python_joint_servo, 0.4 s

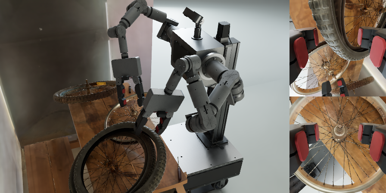R joints 27 93 126 58 -10 56 -23, 422 15 185, 0 41 -91, 72 -63 -28, 106. L joints -156 -59 122 -120 -78 122 -157, 439 341 236, 27 -22 -94, 96 -6 29, 106. Camera 866 1477 1285, -28 -78 -56, -94 34 0
right.servo_j([0.467, 1.618, 2.204, 1.006, -0.167, 0.977, -0.409])
right.gripper.move(0.106)
left.servo_j([-2.729, -1.038, 2.127, -2.088, -1.360, 2.125, -2.741])
left.gripper.move(0.106)

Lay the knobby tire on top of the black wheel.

right.servo_j([0.477, 1.623, 2.213, 0.938, -0.164, 1.054, -0.408])
left.servo_j([-2.779, -1.013, 2.098, -2.070, -1.409, 2.127, -2.734])
